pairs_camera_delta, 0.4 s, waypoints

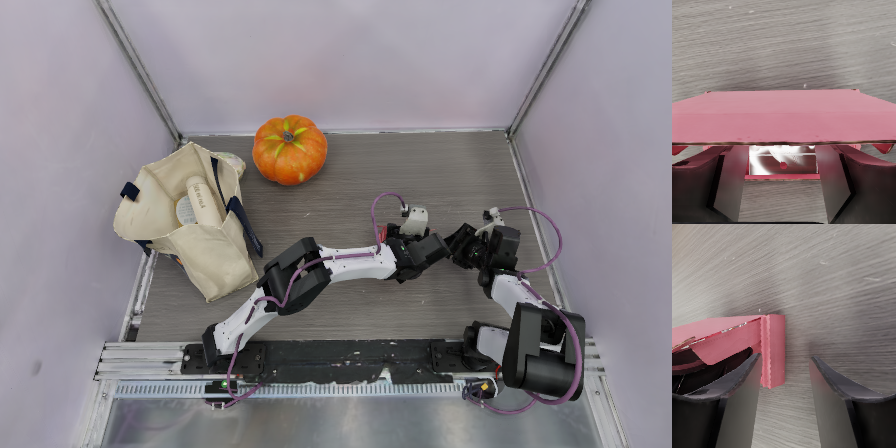R 293 62 1003, -33 -39 86, 79 38 48, 40. L 185 60 1027, 10 -39 92, 99 11 -6, 55. Camera 962, -2 -50 -87

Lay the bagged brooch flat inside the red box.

R: position x=+0 y=+0 z=+0 rotation rx=+0.1 ry=+0.0 rz=+0.0 grip=+1 | L: position x=+0 y=+9 z=+15 rotation rx=+0.1 ry=+0.1 rz=+0.0 grip=-6
